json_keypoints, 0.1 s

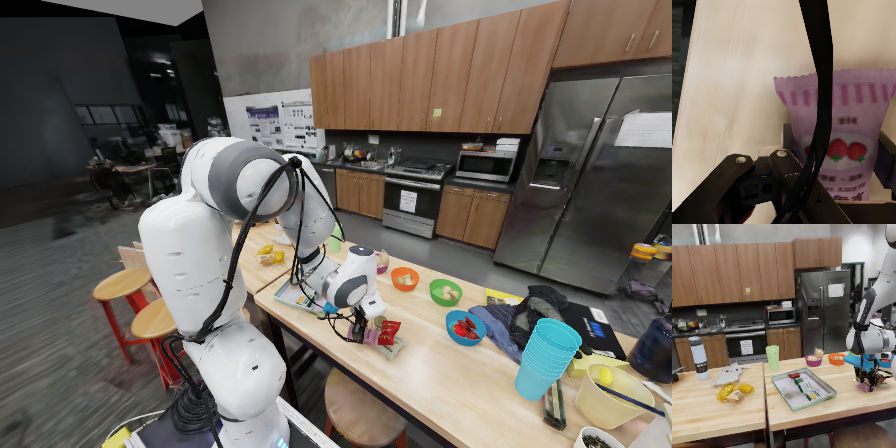R 357 -100 16, 0 0 -100, 99 17 0, 50. Camera -127 -335 701, 75 49 -44, 52 -85 -5
{"arm": {"points": [357.1, -100.7, 135.5, 322.5, -106.4, 15.6, 391.2, -94.6, 15.4]}}

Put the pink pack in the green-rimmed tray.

{"arm": {"points": [353.1, -99.7, 169.0, 338.1, -102.0, 49.0, 367.5, -96.9, 48.9]}}
